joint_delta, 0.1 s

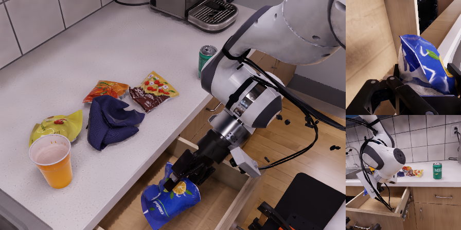R joints -19 6 -3 -153 72 120 -71, 388 34 208, 24 79 -56, 12 55 83, 68. Camera 93 427 949, 43 -56 -71, -79 -61 0

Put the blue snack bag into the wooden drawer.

R511608513563503517474499
